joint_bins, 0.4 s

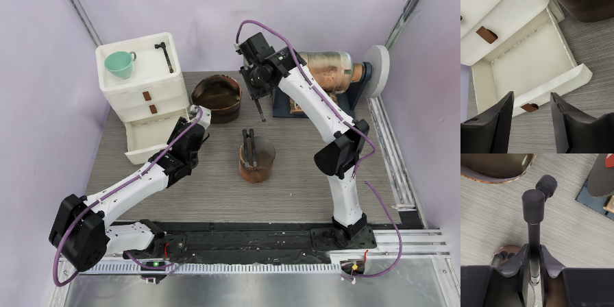R joints 35 121 135 -70 10 9, 415 -46 240, 56 17 -81, 36 -93 5, 11. L joints -38 70 43 -5 -43 12, 325 200 173, 91 14 -39, -10 -84 -53, 37. Camera -175 30 909, 49 2 -87, -4 -100 -4

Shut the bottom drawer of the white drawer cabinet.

136 131 126 134 147 79 0 150 111 117 111 145 76 110
